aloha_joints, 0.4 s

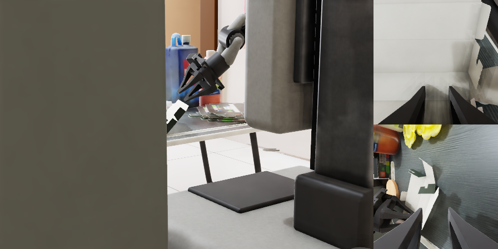R joints -34 38 -35 -71 90 53 -11, 520 -143 75, 29 70 -65, 5 -69 -72, 29. L joints -42 22 -62 -59 5 -16 -62, 438 9 15, -24 -62 -75, -92 38 -2, 26. Camera -611 626 247, 81 -56 -18, -57 -82 0
[-0.734, 0.385, -1.080, -1.031, 0.081, -0.274, -1.077, 0.28, -0.590, 0.659, -0.613, -1.240, 1.565, 0.922, -0.195, 0.32]

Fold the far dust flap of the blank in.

[-0.729, 0.388, -1.093, -1.035, 0.081, -0.256, -1.068, 0.28, -0.643, 0.521, -0.597, -1.079, 1.600, 1.001, -0.040, 0.34]
